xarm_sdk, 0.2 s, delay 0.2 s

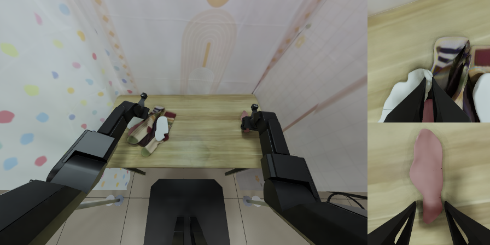R 543 -349 17, 23 -4 -97, -13 -99 1, 57. L 627 260 24, 40 -14 -91, -32 -95 1, 12. Base. Camera 220 23 629, 50 0 -87, 1 -100 0
right.set_servo_cartesian([542.8, -348.7, 17.1, 179.4, -13.4, -7.5])
right.set_gripper_position(487)
left.set_servo_cartesian([626.8, 259.7, 23.9, 179.7, -24.8, -18.2])
left.set_gripper_position(99)
base.move(0.0, 0.0, 0.0)

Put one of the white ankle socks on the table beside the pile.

right.set_servo_cartesian([537.0, -346.4, 18.4, 180.0, -12.3, -7.8])
right.set_gripper_position(493)
left.set_servo_cartesian([624.6, 262.9, 36.1, 180.0, -24.9, -18.3])
left.set_gripper_position(0)
base.move(-0.2, 0.0, 0.0)
